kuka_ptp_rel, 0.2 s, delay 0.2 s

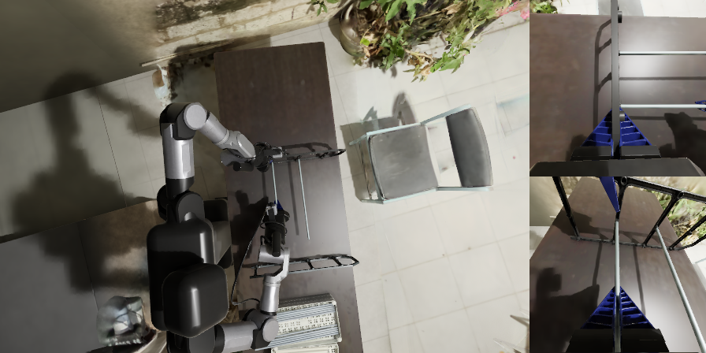R joints -57 -24 69 -93 -54 38 -108, 321 183 91, 11 76 -64, 99 0 17, 8. L joints -58 107 -93 -131 30 30 8, 315 378 127, 50 -2 -87, 2 -100 3, 9. Camera 277 219 1428, 0 6 -100, 100 -10 -1

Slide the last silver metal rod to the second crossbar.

R: PTP_REL {A1 -0.04, A2 -0.11, A3 -0.05, A4 -0.11, A5 -0.11, A6 0.05, A7 0.00}
R: GRIP(0.0)
L: PTP_REL {A1 -0.01, A2 -0.09, A3 0.05, A4 0.16, A5 0.16, A6 0.03, A7 0.14}
L: GRIP(0.0)
